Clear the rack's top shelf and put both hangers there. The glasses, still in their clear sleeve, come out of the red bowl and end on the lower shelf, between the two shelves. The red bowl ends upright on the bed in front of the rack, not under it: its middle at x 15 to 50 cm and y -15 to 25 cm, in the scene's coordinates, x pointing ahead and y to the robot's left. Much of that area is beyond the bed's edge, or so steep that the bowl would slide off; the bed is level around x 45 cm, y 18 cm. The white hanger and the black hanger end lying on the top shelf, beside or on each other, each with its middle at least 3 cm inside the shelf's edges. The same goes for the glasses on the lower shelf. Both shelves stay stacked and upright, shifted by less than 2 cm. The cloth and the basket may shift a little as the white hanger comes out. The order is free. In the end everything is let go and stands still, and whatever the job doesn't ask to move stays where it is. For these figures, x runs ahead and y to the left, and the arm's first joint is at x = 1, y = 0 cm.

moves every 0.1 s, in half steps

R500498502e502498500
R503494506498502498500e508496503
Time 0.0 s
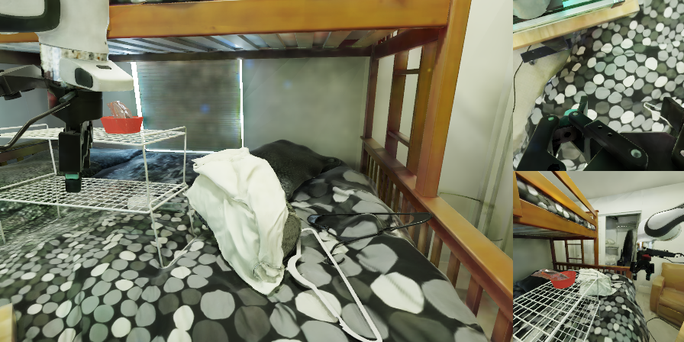C517 R420544374479598507467486593088e350454286

R506488515496504498500e516490504
R511480527493506493500e527484509
R517470542489510491500e543476515
R522462557485512486500e556470523
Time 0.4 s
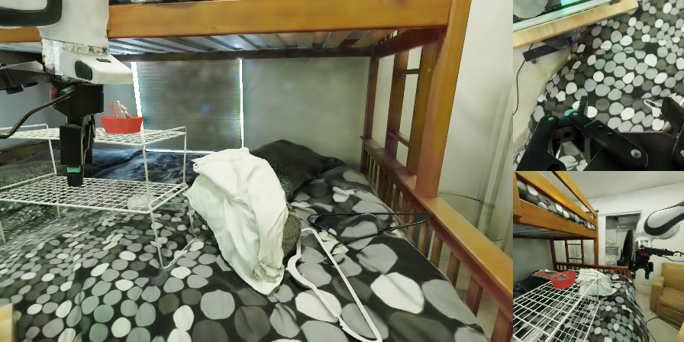C517 R420541377482598506469489594088e352453286

R526456571484516484500e569464534
R526452586484518482500e578460543
R527450600484520480500e582458554
R525448614484522478500e587458564
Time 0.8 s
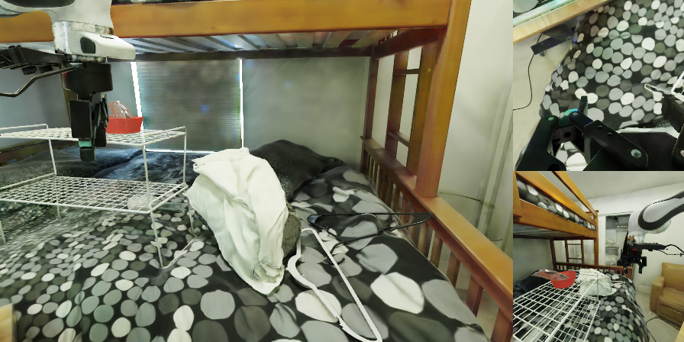C517 R423534387492600501476497597088e360449289

R521446627487524476500e590460577
R516446643491526475500e591462587
R508446656495528473500e587468597
R499446665499528474500e583474604
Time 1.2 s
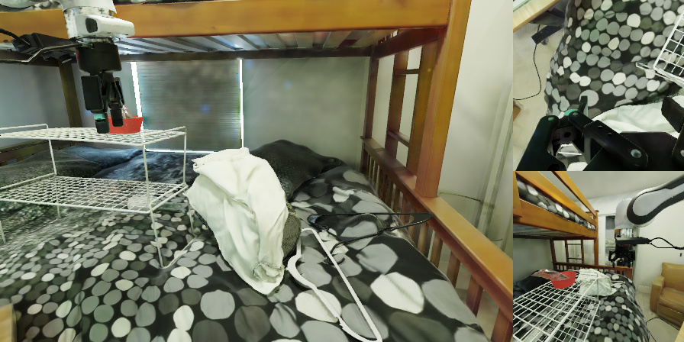C517 R424526405505600498488502599088e371445298

R488448674503530472500e576480611
R477450681507530473500e569486619
R464452685511532473500e560494624
R452456688517532476500e552502627
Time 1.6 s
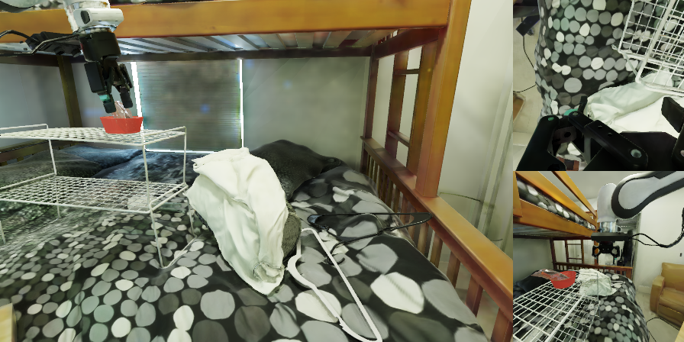C517 R419519429519598501502498600088e379443311

R442458689521532476500e542508628
R432462683525530479500e530514626
R423464678526530481500e520520625
R414468669530530485500e510526620
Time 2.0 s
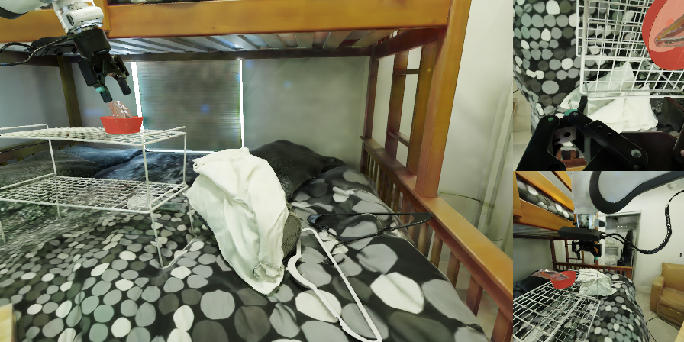C517 R408514454530595510514485598088e383444326

R409470661532528488500e503530615
R408474648531526492500e498532608
R408478636531524494500e490534600
R413480623529524495500e485536591
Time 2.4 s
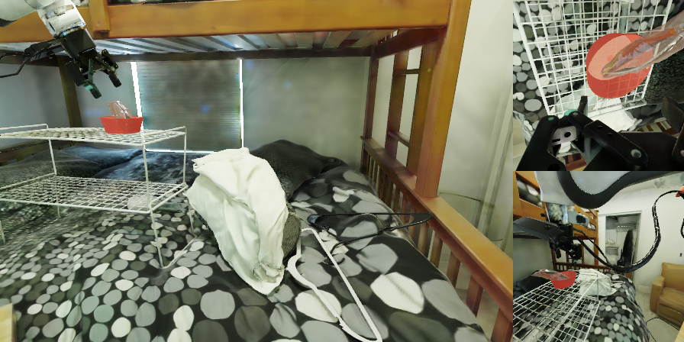C517 R392511473537591520524470592088e382448339

R421482608527522497500e483534581
R431484593524518499500e482532570
R445486576520516498500e483528558
R459486560518514500500e487524545
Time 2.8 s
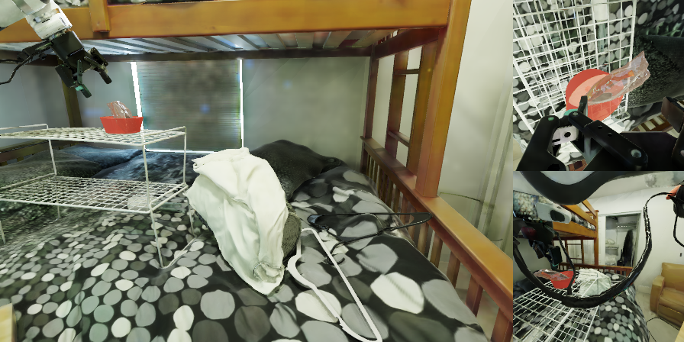C517 R382510483539588527530461587088e380451348

R475488545512510499500e490518533
R490490531508508499500e493512523
R500490520506506499500
R504492515504504498500
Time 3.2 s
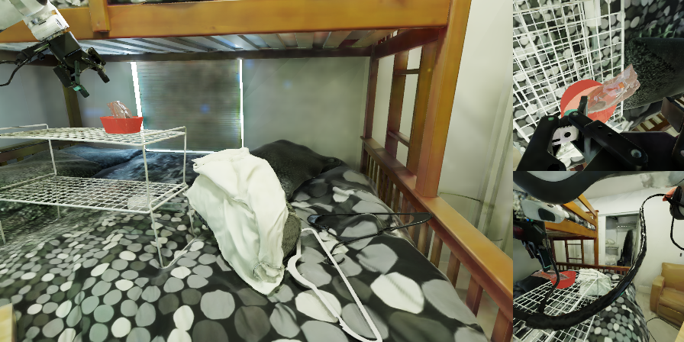C517 R378509488539587529532457584088e379453351

R505492511
R503492508
R503492508
R501494508
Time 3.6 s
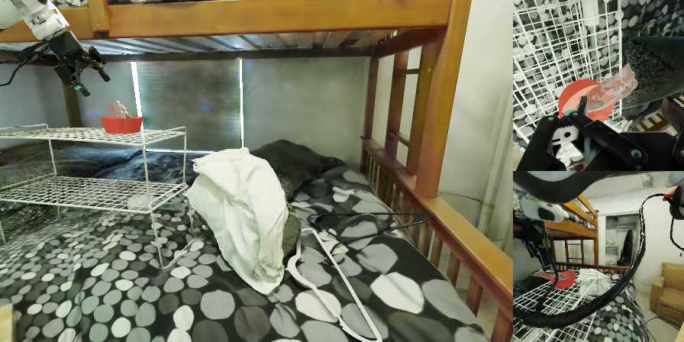C517 R378508488540587530533456584088e379453351

R501496506
hold
hold
hold
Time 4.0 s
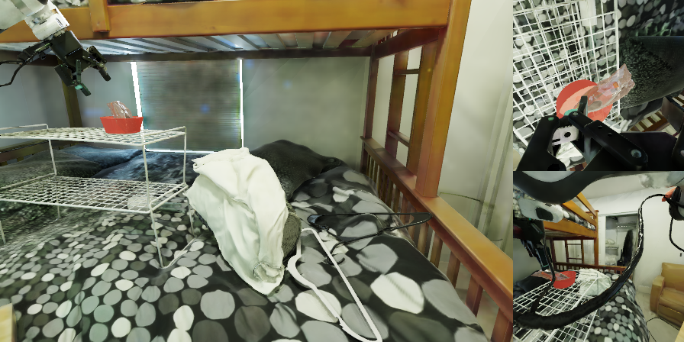C517 R379508489540586530533455583088e379453352

hold
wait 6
R508514503500512500500
R517528510500524500500
R528550521500540500500
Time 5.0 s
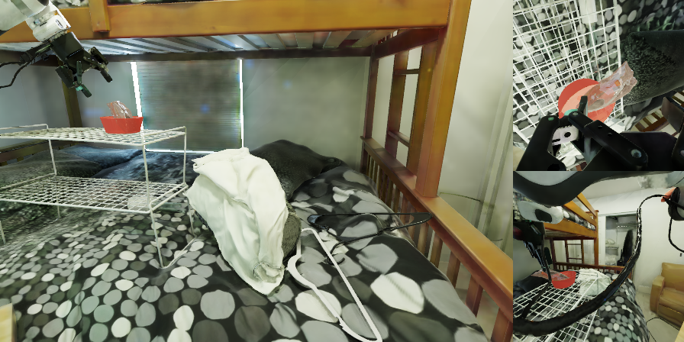C517 R380510489542586528539455581088e379454354

R537566532500552500500
R538574535500550500500
R536574534500544500500
R531562530500530500500
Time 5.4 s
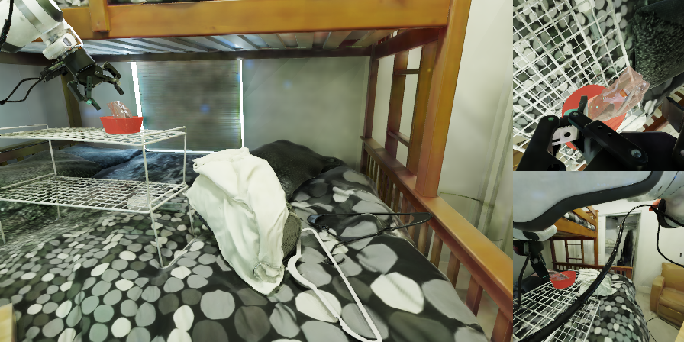C517 R386521492548586516557456570088e378461363

R526548523500518500500
R516524516502510502500
R507508509
R502498504
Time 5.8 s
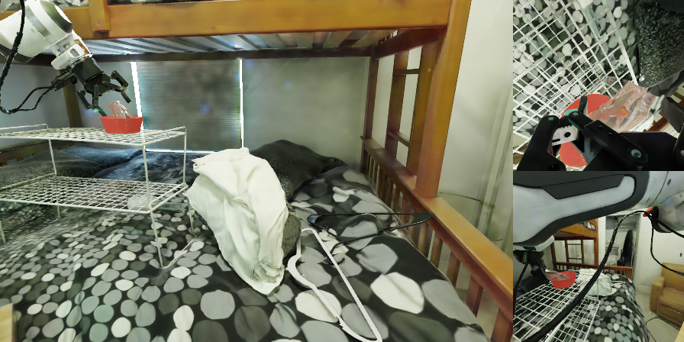C517 R389526494549586514560455566088e378464367

R500496502
hold
hold
hold
hold
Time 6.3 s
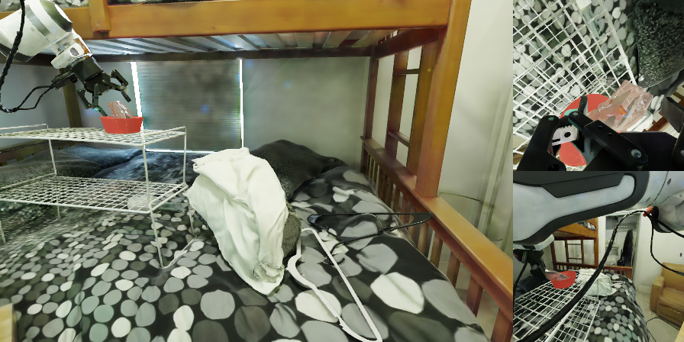C517 R389525494549586514561455566088e378464367

R500500500500500502460
R500498500500500502460
R500496500500500502460
R500496500498500502460
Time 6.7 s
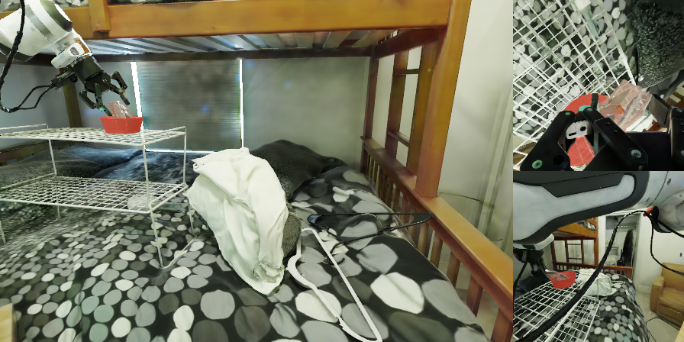C517 R389525494549586514561455565060e378464367

R498496498498500502460
R498496498498498502460
R498498500498498502460
R496498500498498502464
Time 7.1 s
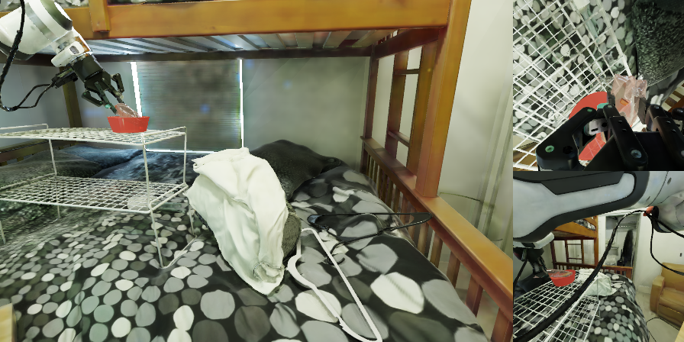C517 R389524494549586514561455565029e378464366

R493482495498488502471
R487464492498480502471
R474440481498456502471e501450438
R461420469498436502490e507428406
